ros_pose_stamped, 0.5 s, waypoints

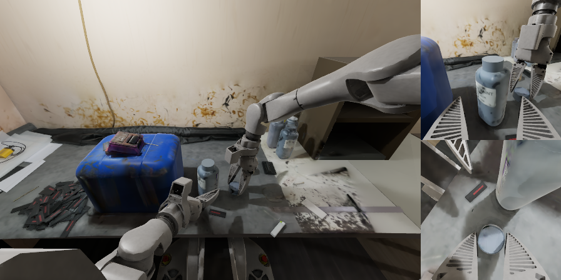R 272 -83 47, -11 20 -97, 86 51 0, 61. L 209 57 117, 86 -32 -39, -35 -94 0, 118. Base. Camera -235 24 615, 84 0 -54, 0 -100 0
right_pose: {position: {x: 0.2724, y: -0.0835, z: 0.0471}, orientation: {x: -0.491, y: -0.864, z: -0.058, w: 0.099}}
right_gripper: {position: 0.0612}
left_pose: {position: {x: 0.2091, y: 0.0566, z: 0.1165}, orientation: {x: 0.821, y: -0.150, z: 0.543, w: 0.098}}
left_gripper: {position: 0.1180}
base: {forward: 0.0000, left: 0.0000, turn_left: 0.000}

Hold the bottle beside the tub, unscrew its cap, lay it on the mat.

right_pose: {position: {x: 0.2708, y: -0.0831, z: 0.0229}, orientation: {x: -0.487, y: -0.866, z: -0.057, w: 0.100}}
right_gripper: {position: 0.0512}
left_pose: {position: {x: 0.1826, y: 0.0655, z: 0.1220}, orientation: {x: 0.826, y: -0.151, z: 0.533, w: 0.100}}
left_gripper: {position: 0.1200}
base: {forward: -0.0001, left: 0.0001, turn_left: 0.001}
